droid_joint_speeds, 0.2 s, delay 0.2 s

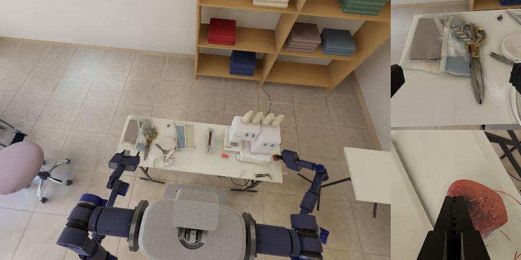R joints -92 56 116 -75 75 82 6, 518 -559 18, 45 54 -72, -46 -55 -70, 0. L joints 107 88 -75 -129 16 60 -13, 383 427 170, 80 0 -60, -2 -100 -3, 82. Camera 19 9 1312, 44 3 -90, 11 -99 2

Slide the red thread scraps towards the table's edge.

[-0.11, -0.04, 0.09, -0.03, 0.07, 0.04, -0.04, 1.00, 0.00, 0.00, 0.00, 0.00, 0.00, 0.00, 0.00, 0.00]
